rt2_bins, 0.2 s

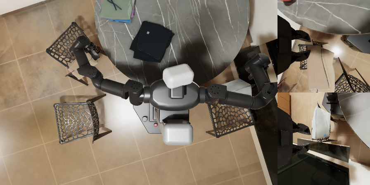R 118 -659 118, -34 -21 -92, 40 -91 6, 37. L 360 611 25, 4 4 -100, -65 76 0, 38. Camera 37 180 2004, -2 2 -100, 0 -100 -2

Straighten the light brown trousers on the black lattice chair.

0 128 128 128 128 128 128 151 127 127 126 128 128 128 151
